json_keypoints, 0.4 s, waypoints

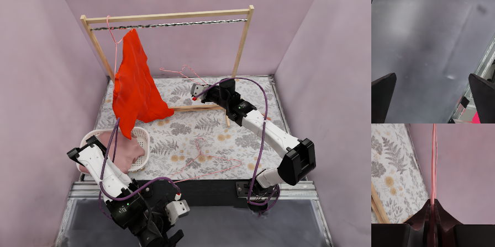R 398 -51 310, 74 61 -28, 52 -27 81, 3. L -179 97 189, -3 -58 -82, -84 -43 34, 93. Camera -190 25 961, 51 2 -86, 0 -100 -2
{"right": {"points": [308.7, -124.7, 342.8, 391.8, -48.4, 300.3, 403.9, -54.6, 318.9]}, "left": {"points": [-174.7, 166.3, 286.7, -226.3, 72.8, 207.9, -131.3, 121.2, 169.7]}}

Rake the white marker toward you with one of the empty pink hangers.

{"right": {"points": [378.1, -110.2, 368.2, 451.0, -44.5, 298.5, 462.5, -43.0, 314.8]}, "left": {"points": [-174.8, 166.5, 286.6, -226.3, 72.8, 208.1, -131.4, 121.1, 169.8]}}
